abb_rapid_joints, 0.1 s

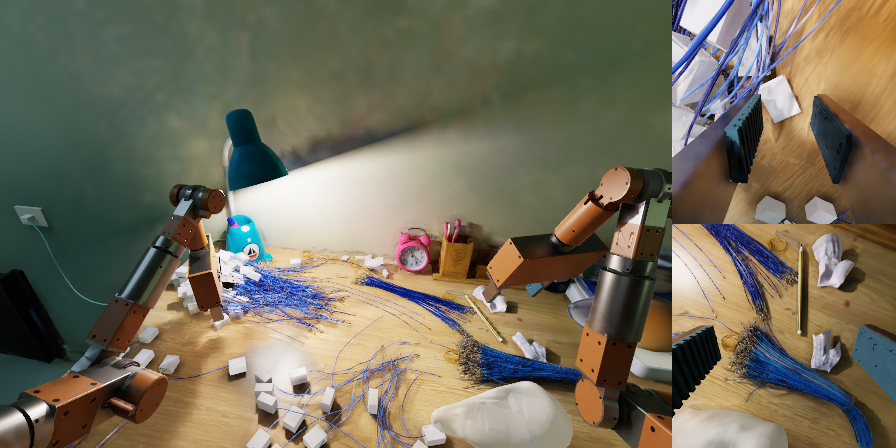R joints 157 -82 -83 -92 7 139 -15, 547 -347 158, 37 7 -93, 18 -98 -1, 88. L joints -145 -97 107 -69 -14 122 46, 616 277 50, 2 -5 -100, -94 -35 0, 31. Torso joints 0. Base. Camera 51 3 574, 88 0 -47, 0 -100 0
T_ROB_R: MoveAbsJ [157.3,-82.1,-83.1,-92.1,7.3,138.7,-14.7], vmax, fine, tool0;
T_ROB_R: g_MoveTo 88.0;
T_ROB_L: MoveAbsJ [-145.3,-97.4,107.0,-69.0,-14.3,121.5,45.9], vmax, fine, tool0;
T_ROB_L: g_MoveTo 31.5;
Set_torso [0.1];
Set_base [0.0,0.0,0.0];

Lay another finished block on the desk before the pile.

T_ROB_L: MoveAbsJ [-145.6,-98.7,106.1,-67.6,-11.5,121.5,39.0], vmax, fine, tool0;
T_ROB_L: g_MoveTo 32.0;
Set_base [-0.1,0.0,0.0];
